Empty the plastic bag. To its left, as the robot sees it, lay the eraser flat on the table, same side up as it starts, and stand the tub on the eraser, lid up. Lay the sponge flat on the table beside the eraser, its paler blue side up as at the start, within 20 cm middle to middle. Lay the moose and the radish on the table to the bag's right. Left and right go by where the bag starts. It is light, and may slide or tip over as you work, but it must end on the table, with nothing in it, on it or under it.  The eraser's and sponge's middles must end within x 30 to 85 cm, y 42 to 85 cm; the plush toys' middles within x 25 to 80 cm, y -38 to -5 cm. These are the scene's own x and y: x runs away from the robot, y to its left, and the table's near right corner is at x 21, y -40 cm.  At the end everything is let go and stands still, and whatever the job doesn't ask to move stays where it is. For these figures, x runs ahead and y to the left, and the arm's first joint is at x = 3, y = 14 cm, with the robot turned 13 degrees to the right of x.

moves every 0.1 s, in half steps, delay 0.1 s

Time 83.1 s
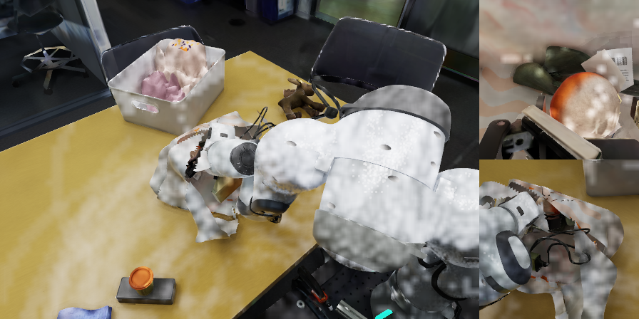C546 R467671421455565562428516432088e543568313

R480516523
R489510513
R494508504
R496508500
R498508500
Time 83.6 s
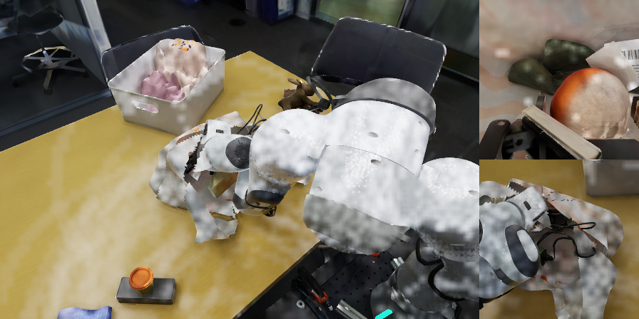C546 R464672424454565561429515431088e542569318

R500508500
R500506502
R500504502
hold
hold
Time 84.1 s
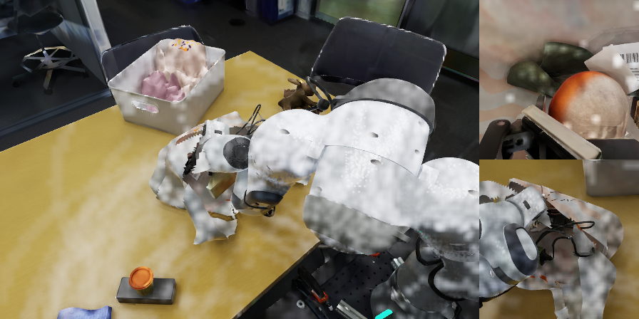C546 R464673424456566561429515431088e542569318

hold
hold
hold
R500500498500500500460
R498500500500500500460
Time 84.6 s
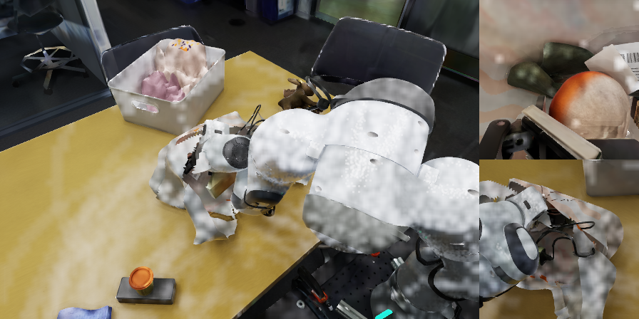C546 R464673424456566561428515432087e542569319

R498498500500500500460
R500498500500500500460
R502500500500500498460
R502500500500500498460
R513496489504506496460
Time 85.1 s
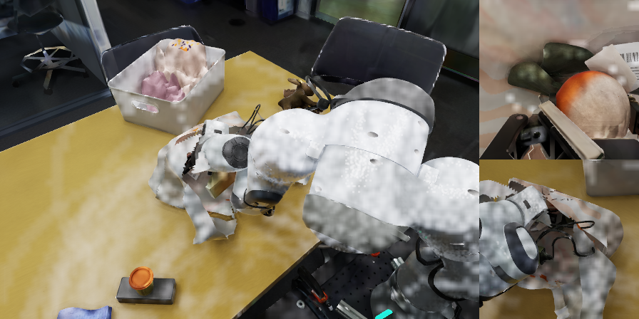C546 R463673424456566561428515432066e542569317

R526490478508510495490
R545482459513516491490
R562476444517522489490
R579474436515518487490
R589472432513512489490
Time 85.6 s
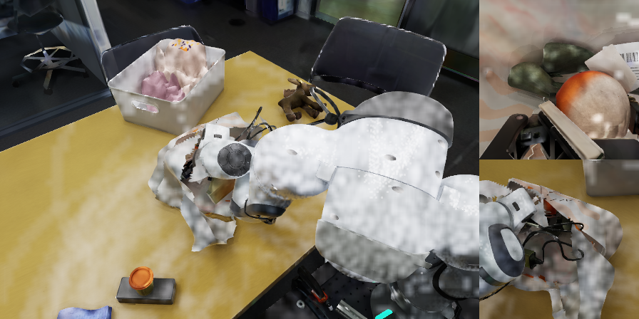C546 R468671419464567565425520437066e545568308

R603468433507504490490
R617468436499500490490
R623462433491498491490
R622460423483494491490
R613442412473494490490
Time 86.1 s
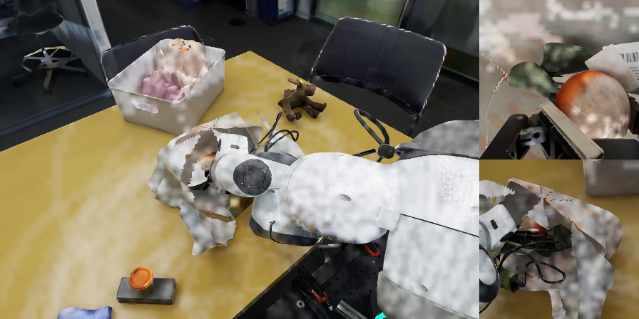C546 R484666407470568567425527439066e558563292

R603432403463492491490
R589412400454494495490e756406535
R579396401450492496490e761436529
R585374406450490502490e768472511
R591350408451486509490e772508488
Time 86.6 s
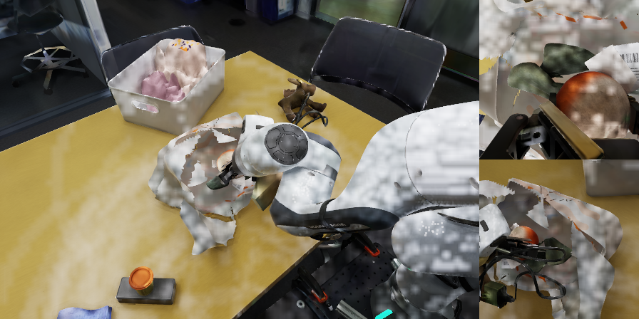C546 R500650395474580554427519435066e595550292

R602330415459478519490e775546466
R610314420464472527490e770580447
R604324427474472530490e737596441
R593352435482474531490
R566400445488478523490
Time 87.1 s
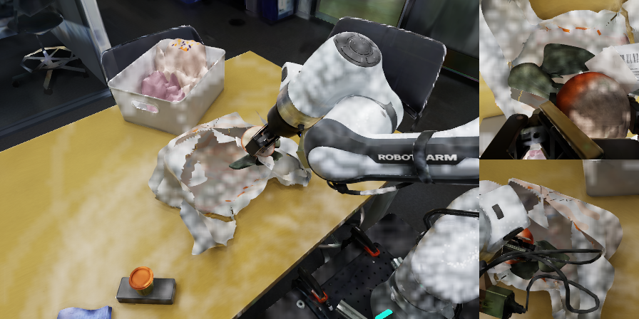C546 R517620387462586533433499426066e629553289

R545438455493482520490
R523472466493486514490
R508492474495490510490
R500502478495492508490
R495504480495492508490
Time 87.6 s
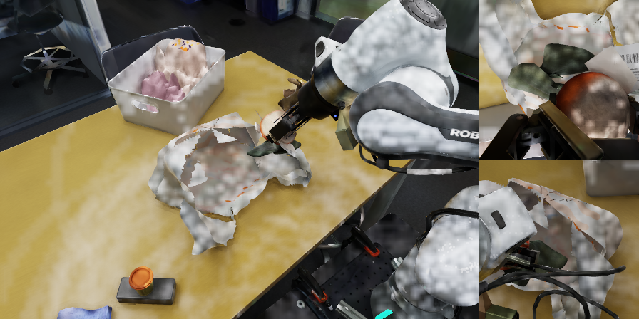C546 R523612384457585530436495423066e641562285

R495502480495492508490
R495502482495492508490
R497500484495494508490
R501498490498496506490
R500498494
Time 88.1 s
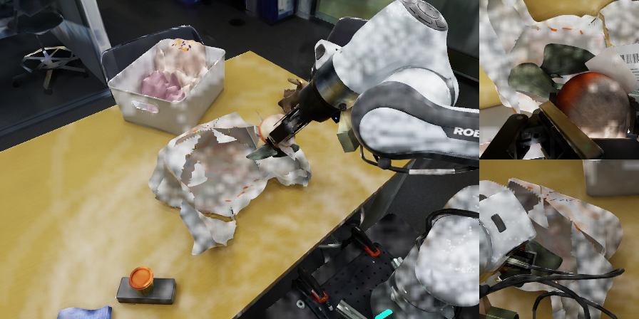C546 R523613381454585527439491422066e642562285

hold
hold
hold
R498500504
R498500504
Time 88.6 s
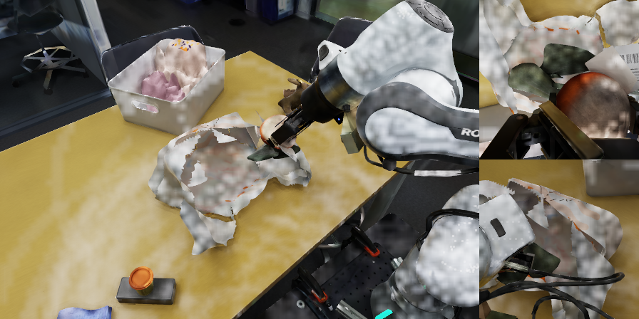C546 R523613381453584526439491421066e643563284

R498500504
R498500504
R498500504
R498500504
R507498519502504502490
R516496531502508502490
R534494563504518504490
R552492588506524506490
R574490620507532509490
R588488643509538509490
R601488658510542507490
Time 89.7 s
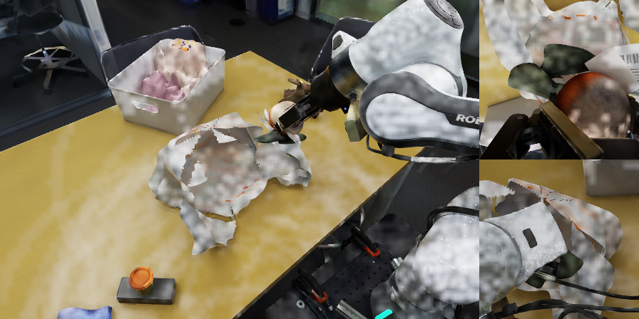C546 R531610395451580535429487431066e639562282

R607490662510544505490
R613498661510542501490
R615500659512540497490
R623510653513536489490
R628516650513532483490
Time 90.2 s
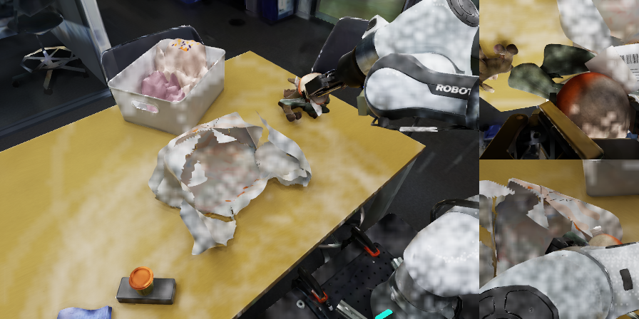C546 R550609420458575551415487449066e630557282

R636528640514528475490
R641538632514524469490
R643548625513520465490
R646556617513518461490
R636574610511516463490
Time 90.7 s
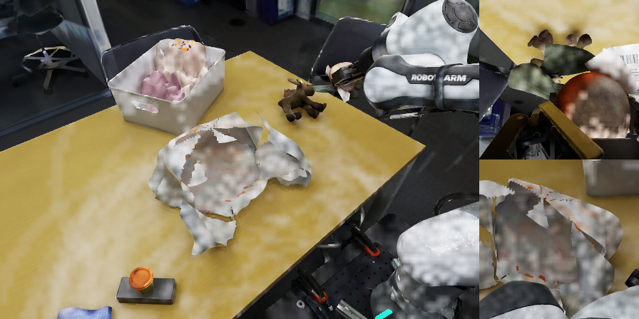C546 R579617445482574565406506466066e615548294

R627592603508514467490
R594616587504508474490
R565636575499504484490
R530650556496500494490
R507660543494498502490
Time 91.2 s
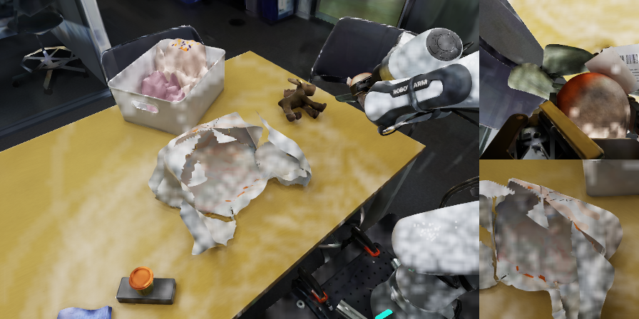C546 R598637458497573568405519474066e606542316

R492656533492496505490
R486652525491496509490
R484626523493498510490
R486600523495498508490
R486572523498498506490
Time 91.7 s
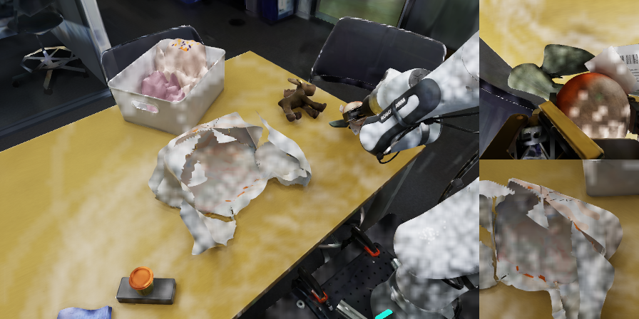C546 R598661460493577564405514472066e605543340

R484552521
R487540519
R487532515
R487520513
R487512511
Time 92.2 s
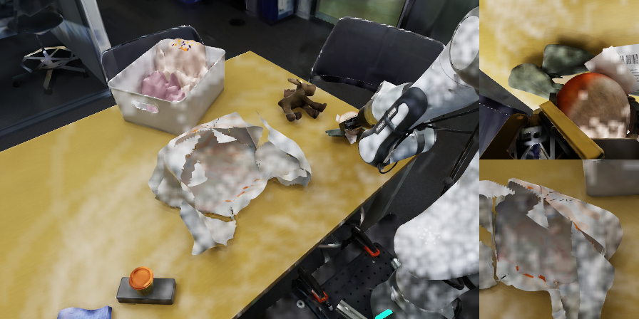C546 R598672461492577563405513471066e603546352

R487504511
R487500509
R489500507
R489500507
R490502505
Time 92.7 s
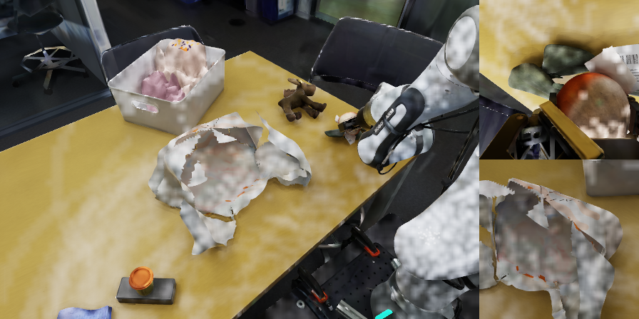C546 R597672462491577563405513472066e603547353

R492502503
R496502502
hold
hold
hold
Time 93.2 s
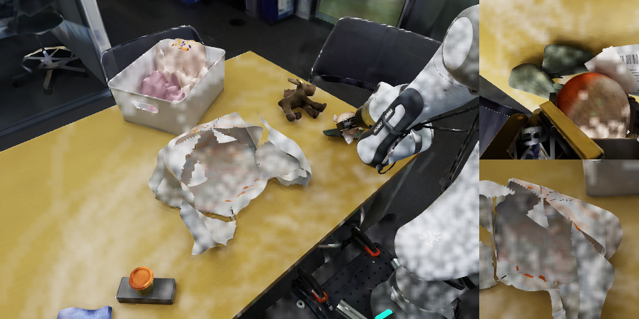C546 R596672463491577563405512471066e603547354

hold
R500498498500500500522
R500496496500500500522
R502494494500500500522
R503492492500500500516
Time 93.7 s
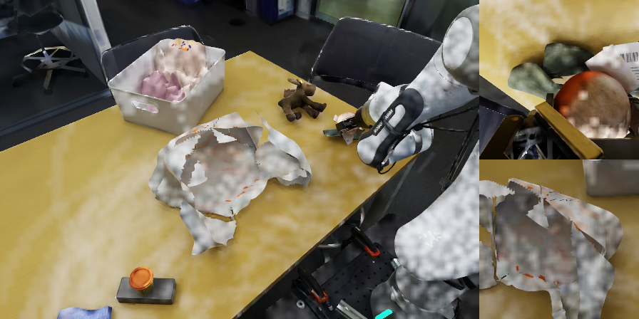C546 R596672463491577563405512471081e603547354

R503478482500500500507
R504466470
R507434454496502500500
R511406437492502499500
R514366439480502499500
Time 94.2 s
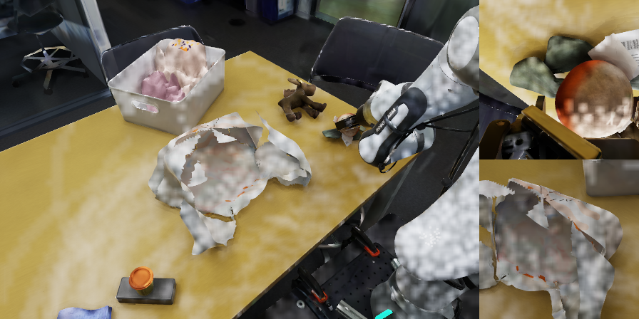C546 R597669462491577564405512471088e605546349

R516332447470504500500
R509328457464504501500e637502299
R499332464462502505500e622514342
R492366467469498508500
R490408471475496506500
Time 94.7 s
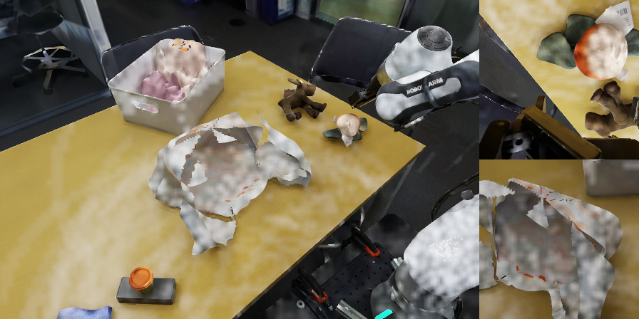C546 R602643459496586551404511474088e619542323

R488458475484494505500
R485490479488494503500
R485502483490494503500
R487504483492494503500
R489502485494494504500
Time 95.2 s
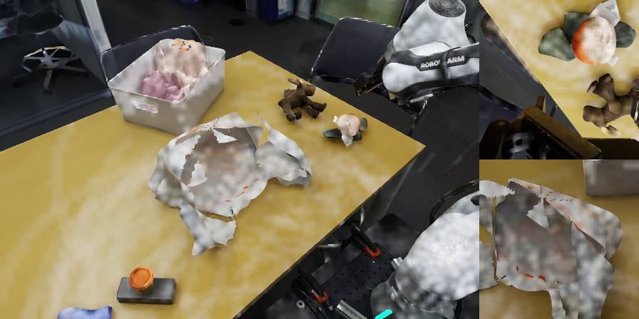C546 R602635457495589546404508474088e624544317

R489502487494494504500
R491500489496494502500
R493498491
R496496494
R498496496
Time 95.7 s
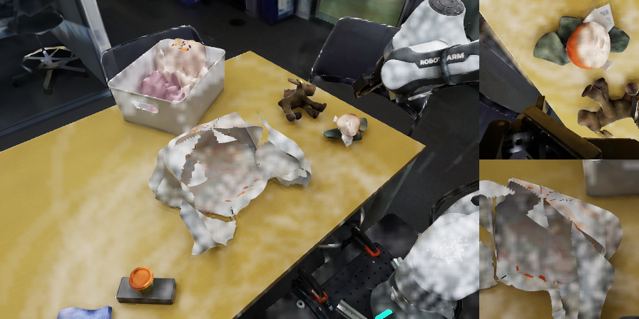C546 R600636456493590543404507471088e624544317

R500496496
hold
hold
hold
hold
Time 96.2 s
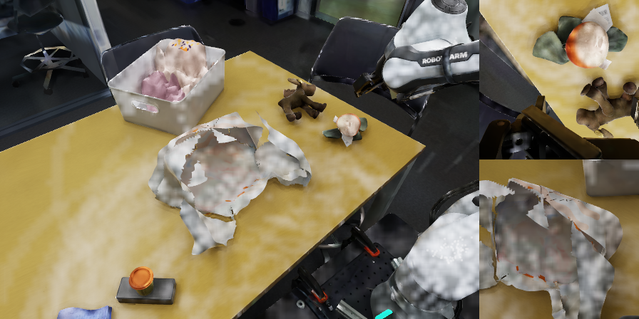C546 R600635455493590543405506471088e625544316

hold
hold
hold
hold
hold
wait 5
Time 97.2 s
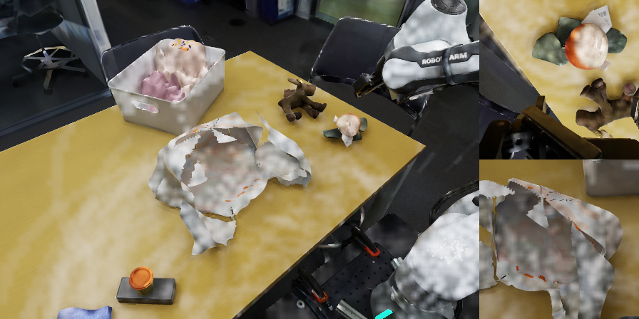C546 R600635455493590543405506471088e625544316

hold
hold
hold
hold
hold
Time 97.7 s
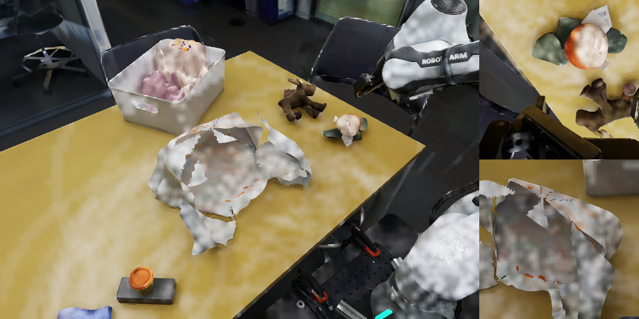C546 R600635455493590543405506471088e625544316

hold
hold
hold
hold
hold
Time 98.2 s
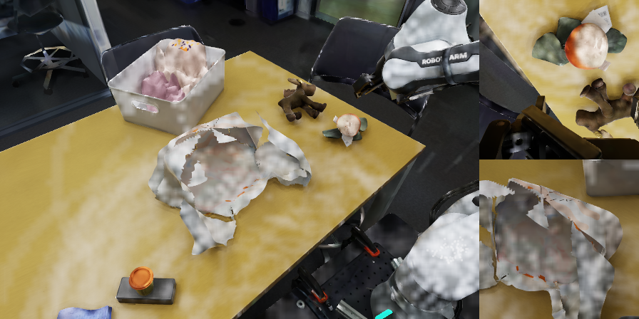C546 R600635455493590543405506471088e625544316

done
